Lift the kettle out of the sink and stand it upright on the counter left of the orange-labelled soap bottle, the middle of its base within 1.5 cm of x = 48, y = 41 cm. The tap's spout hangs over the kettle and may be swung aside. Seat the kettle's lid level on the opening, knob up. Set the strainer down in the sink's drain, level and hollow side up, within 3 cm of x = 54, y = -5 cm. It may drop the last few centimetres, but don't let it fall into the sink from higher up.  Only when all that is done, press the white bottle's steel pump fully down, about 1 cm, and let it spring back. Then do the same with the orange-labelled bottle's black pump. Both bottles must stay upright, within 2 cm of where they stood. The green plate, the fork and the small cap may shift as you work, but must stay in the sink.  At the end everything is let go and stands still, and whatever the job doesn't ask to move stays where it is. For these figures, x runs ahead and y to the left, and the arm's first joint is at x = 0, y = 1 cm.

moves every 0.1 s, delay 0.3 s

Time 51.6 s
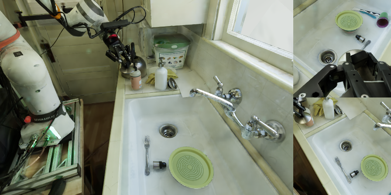C535 R474573423553564445428499430031e387464374

R485492543502485500490
R482494549503483501490
R485495544503485500490
R485496546503485500490
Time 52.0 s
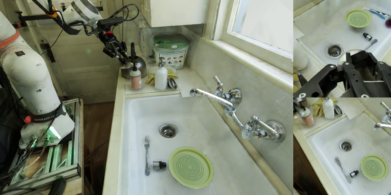C535 R469571433559564451437499422031e386464373

R485497549503483500490
R484499555503481500490
R487499548503484500490
R488499550502484500490
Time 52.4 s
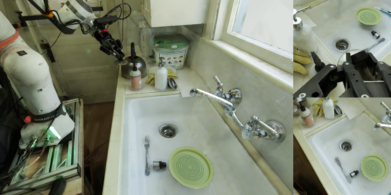C535 R463571443565565460448499415031e385465374

R488499553502483500490
R486500558502481499490
R488500550502484499490
R488502552502484500490
